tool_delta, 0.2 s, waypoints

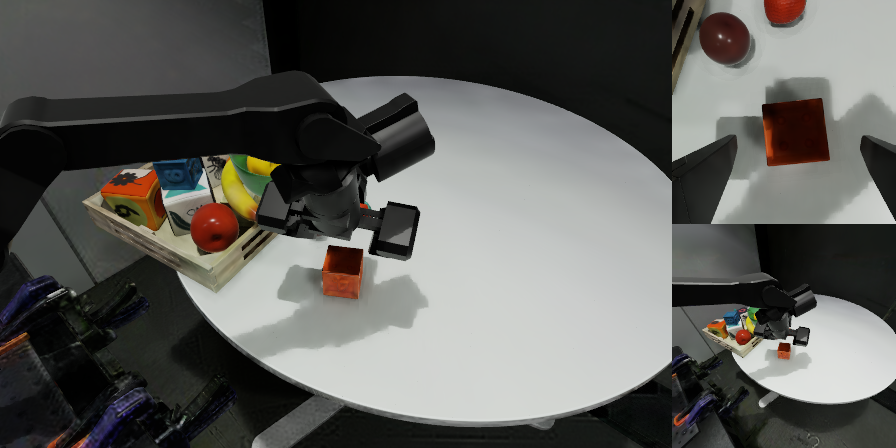R 4 380 390, 9 90 43, 96 3 -27, 75. Camera 487, -1 67 74, 100 1 0

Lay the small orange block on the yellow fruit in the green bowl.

R498504515499501499501
